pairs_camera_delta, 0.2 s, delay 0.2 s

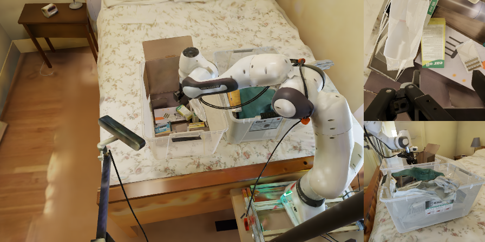R 13 -120 1293, -7 48 88, -78 52 -34, 66. Camera 1103, 0 -57 -82

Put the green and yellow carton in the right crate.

position x=-8 y=+4 z=+10 rotation rx=+0.3 ry=-1.0 rz=-0.4 grip=-1
